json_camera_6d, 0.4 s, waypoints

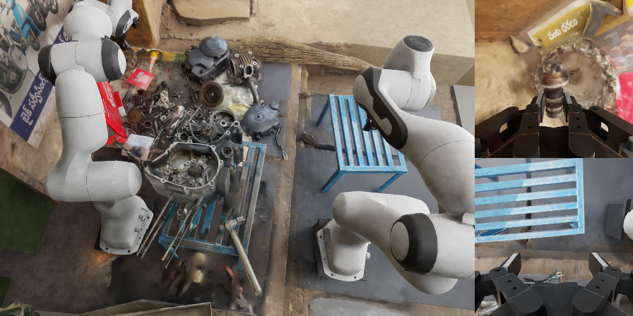R 420 -135 1066, -3 42 91, -10 90 -42, 85. L -539 -489 1448, -37 36 86, 77 63 7, 23. Camera 1219, 2 -42 -91
{"right": {"position": [0.420, -0.135, 1.066], "rotation": [0.995, 0.101, -0.015, -0.097, 0.900, -0.425], "gripper": 0.085}, "left": {"position": [-0.539, -0.489, 1.448], "rotation": [0.519, -0.688, 0.508, 0.773, 0.631, 0.066], "gripper": 0.023}}

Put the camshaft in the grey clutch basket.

{"right": {"position": [0.420, -0.135, 1.066], "rotation": [0.995, 0.101, -0.015, -0.097, 0.900, -0.425], "gripper": 0.085}, "left": {"position": [-0.535, -0.487, 1.448], "rotation": [0.519, -0.688, 0.508, 0.776, 0.628, 0.057], "gripper": 0.000}}
